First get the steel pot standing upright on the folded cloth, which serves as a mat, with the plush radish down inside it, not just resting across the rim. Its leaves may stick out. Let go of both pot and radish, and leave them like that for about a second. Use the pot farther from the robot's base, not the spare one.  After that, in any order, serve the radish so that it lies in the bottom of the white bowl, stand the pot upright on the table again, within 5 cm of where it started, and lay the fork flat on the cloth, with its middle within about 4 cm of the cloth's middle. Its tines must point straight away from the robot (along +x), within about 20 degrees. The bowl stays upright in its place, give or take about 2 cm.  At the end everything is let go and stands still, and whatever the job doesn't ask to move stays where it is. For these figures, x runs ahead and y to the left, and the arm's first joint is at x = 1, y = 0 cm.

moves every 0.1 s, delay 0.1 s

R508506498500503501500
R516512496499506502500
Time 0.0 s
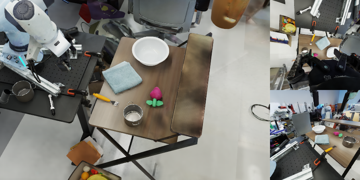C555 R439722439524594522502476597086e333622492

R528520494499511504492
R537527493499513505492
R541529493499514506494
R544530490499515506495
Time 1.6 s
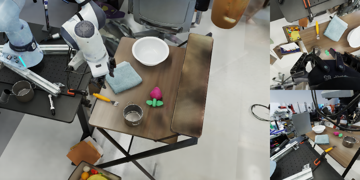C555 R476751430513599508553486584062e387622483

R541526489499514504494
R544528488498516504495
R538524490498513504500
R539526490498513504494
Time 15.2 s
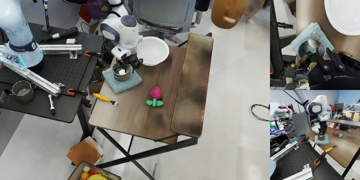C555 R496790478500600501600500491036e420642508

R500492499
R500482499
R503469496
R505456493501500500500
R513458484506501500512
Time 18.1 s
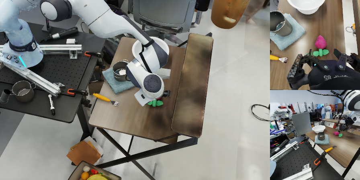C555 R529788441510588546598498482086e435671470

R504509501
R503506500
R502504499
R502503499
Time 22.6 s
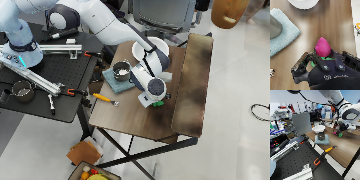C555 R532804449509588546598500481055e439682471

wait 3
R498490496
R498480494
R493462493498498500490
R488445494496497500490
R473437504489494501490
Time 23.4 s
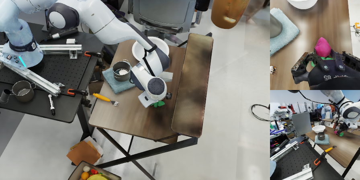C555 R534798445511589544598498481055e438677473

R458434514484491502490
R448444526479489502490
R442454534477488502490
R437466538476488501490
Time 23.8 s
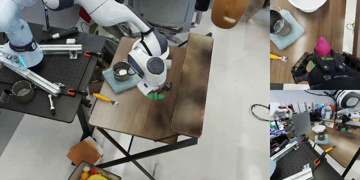C555 R528781447508596527599495490055e433660483

R435474537476489501490
R446482528483492501490
R448483527484493501490
R449482524482492501490
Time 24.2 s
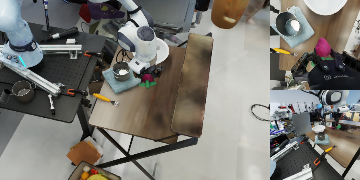C555 R517776456507600507600493500055e425646497

R459484517486494501490
R458483524485493500490
R457482527482491500490
R464485521486493500490
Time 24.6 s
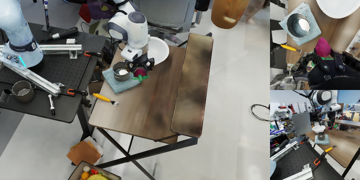C555 R508772459506599488600495508055e417639505

R462486527486492499490
R461486527484491499490
R458488526482491499490
R458493531482491499490
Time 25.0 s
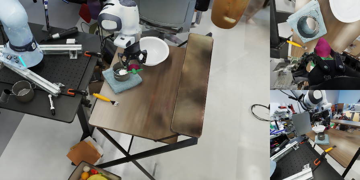C555 R499769465508595470599497516055e409635516

R462503530485491499490
R467511524486492499490
R477521512490494499490
R487525502492496500490
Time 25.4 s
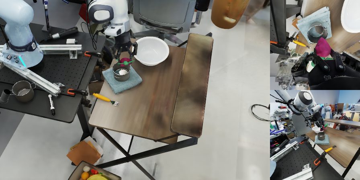C555 R489771475511591459597499523055e402634526

R494525497494497500490
R498518497496497500490
R500517500
R500516501
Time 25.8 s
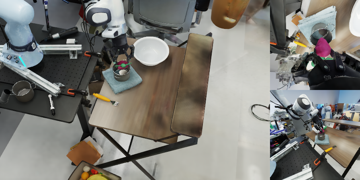C555 R488776474512588454597500525055e404639532

R500516503
R501516503
R501514504
R502514504
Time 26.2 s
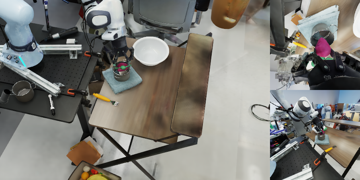C555 R487779473512588454597500525055e406641533

R502514504
R503513505
R503510504
R504507504
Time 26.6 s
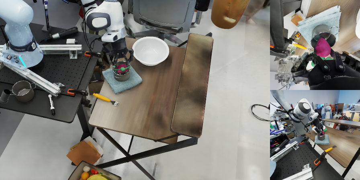C555 R487782473512588454597500525055e408642533

R504506505
R503505505
R503505505
R502504504
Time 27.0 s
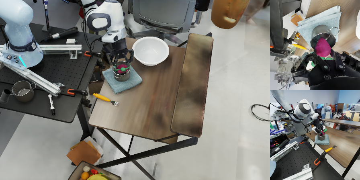C555 R487783474512588454597500526055e408643534

R502502502
hold
hold
hold
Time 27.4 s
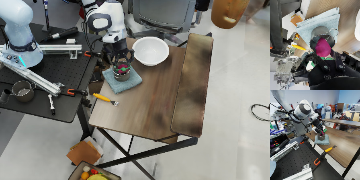C555 R488783474512588454597500526055e409643533

hold
hold
R499500500500500500522
R499500500500500500522
R499500500500500500522
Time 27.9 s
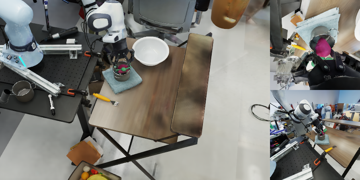C555 R488783474512588454597500526061e409643533

R499500500500500500515
R499500500500500500507
hold
hold
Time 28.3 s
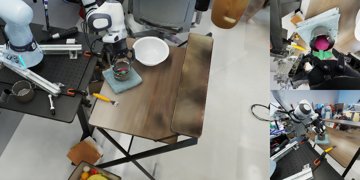C555 R488783474512588454597500526077e409643534

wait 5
R499490502
R498480505
R498466506502496500500
R495455508505493501500
R491456506509486503500
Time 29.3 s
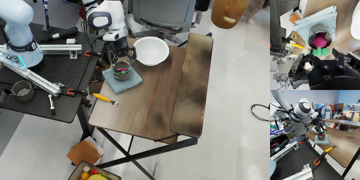C555 R491777474516587454596498529077e406640532

R488461504513482505500
R487471501517478506494
R489477500519476505494
R493481498520474504493
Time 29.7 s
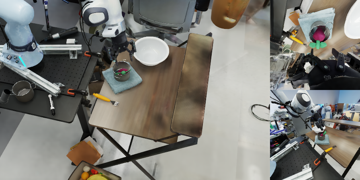C555 R489769473519592465589499545070e400631520

R496482499519474502500
R500481500519473501500
R501482499518473500500
R501484499517473500495
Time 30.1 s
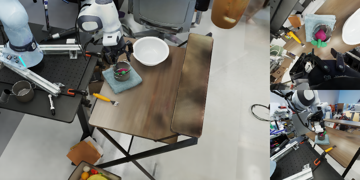C555 R489767470522597486576492564068e398625501

R500487497516472500495
R501489496516471501494
R504490496516471502500
R506490495517471501495
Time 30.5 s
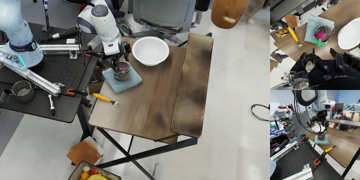C555 R488766467522597505559482579061e396624493

R507491495516472501500
R508494495516473501495
R508498494515473501500
R509501494515474501500
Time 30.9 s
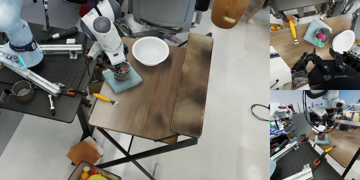C555 R489763465517595525536470588056e398625488

R509504493515474501500
R510505493516474501495
R510505492516474501495
R511505492516474502494
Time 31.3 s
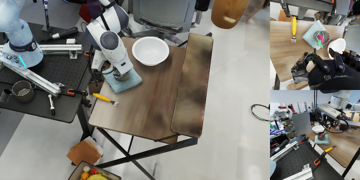C555 R489763462507590542514457589051e404629483

R510506491515474502500
R509507492514475502500
R507508492513475502500
R505509494511478502500
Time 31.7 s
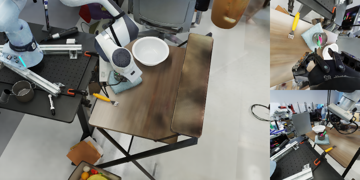C555 R490764460496584555494445583049e412636478

R504509495510480502500
R502509498507485502500
R501509500505490502500
R499507502504493502500
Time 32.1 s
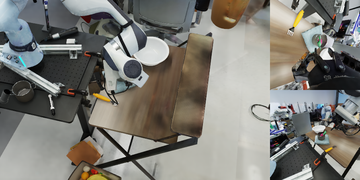C555 R492767460488579560483439577049e418643474

R498503501503494502500
R498500500502495502500
R498498499501496501500
R498497498501497501500
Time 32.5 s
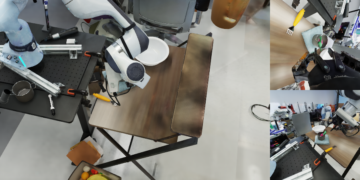C555 R492769460486579560481438576049e420645473

R497497498501497501500
R497497498501497501500
R498498499501498501500
hold
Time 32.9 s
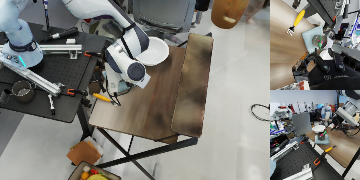C555 R491768460485578560480438576049e420645473

hold
hold
hold
hold
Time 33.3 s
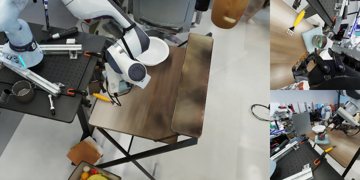C555 R491768460484578561480437575049e420645473

hold
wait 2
R499504504499496500500
R498509507498492500500
R497516513497489500500
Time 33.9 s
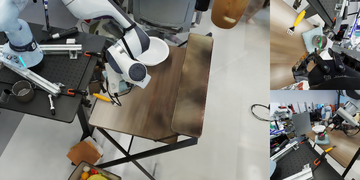C555 R491768460482578560478438575049e421646473

R497523516497487499500
R497526517497490499500
R498528516496493499500
R498525512496496499500
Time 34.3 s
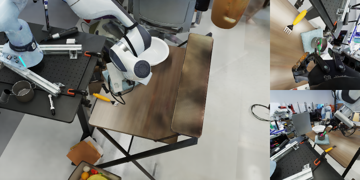C555 R489774466475578557470438572049e423648474

R497521508497498498500
R497515505497500498500
R497511503497501498500
R498507503497501498500
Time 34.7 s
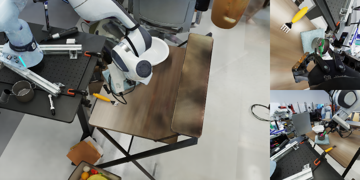C555 R489779468474579556469438572049e425649475

R498506503498501498500
R499505503498501498500
R499505503498501498500
R499505503498501498500
R499505503498501498500
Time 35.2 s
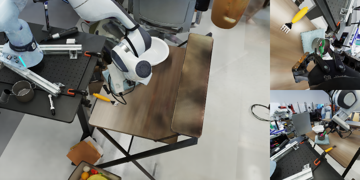C555 R489779468474579556468439572049e425649475

R499503503498501498460
R499500503499501499460
R500497502500501499460
R500495501500501499463
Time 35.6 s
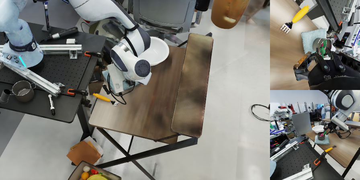C555 R488781469474580554468440573028e425649476

R500495499500501499472
R499496499500500500481
R499497499500500500490
R499499499500500500493
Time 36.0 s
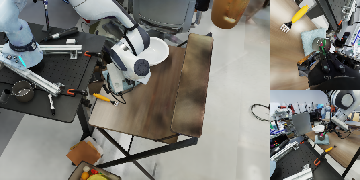C555 R488780469476580554468440574007e424648476

R499500500500500500493
R500501500500500500493
R500501500
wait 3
R498494505
R496487509
R494477513
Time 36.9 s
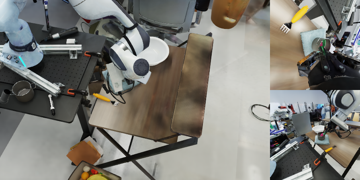C555 R488779469476580555468440573007e423647477

R493469515
R494454513
R495442510
R502435513
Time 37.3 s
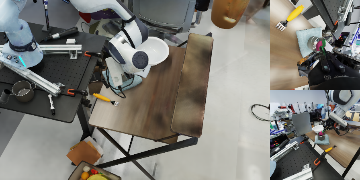C555 R488770473477581555466441573007e419642479

R507434517500500503493
R514452523500499504493
R521470528500499505493
R527485530499499505493
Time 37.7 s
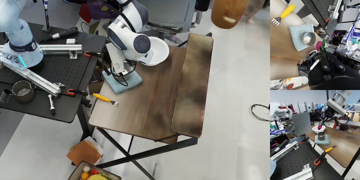C555 R493753480479580556466440572007e414636482

R532496532500499505493
R536501533501499505493
R539503533502499505493
R532505523502500505493
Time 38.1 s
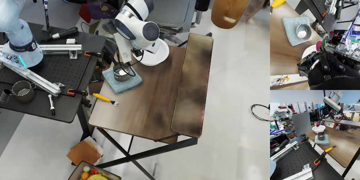C555 R501750491477580555465440572007e416637485

R533505523502500505493
R535504525502500505493
R538503529502500505493
R532503523501500505493
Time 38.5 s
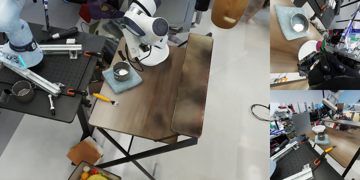C555 R509751498477579556465439571007e421642486

R533506525501500505493
R534508526502500505493
R533508525502500504493
R531520523502500504493
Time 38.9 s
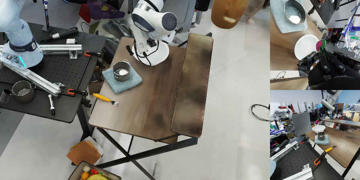C555 R517751506476579557465438571007e426648488

R528532520502500504493
R524537517502500505493
R521544512502501504493
R519549509501501504493
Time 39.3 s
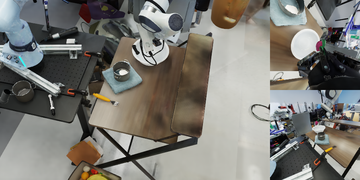C555 R522760512474578557465437569007e432656489

R517543505501501503493
R515541503
R514537502
R513533501
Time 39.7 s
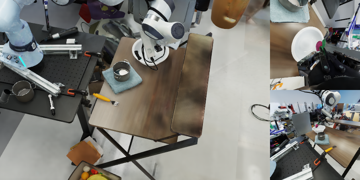C555 R524771514472577557467436569007e436664489

R511525501
R510522501
R510519500
R509518500
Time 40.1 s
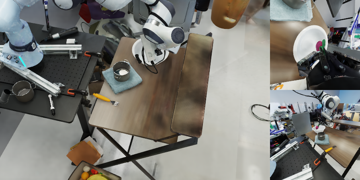C555 R524777514472577557467436570007e438668489

R509517500
R508517500
R508516500
R508516500
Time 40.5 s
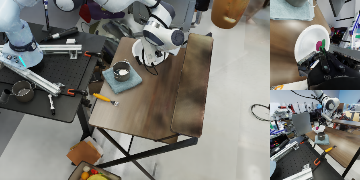C555 R525780514472577557467437570007e439670489

R508515500
R508513501
R507510501
R507508500
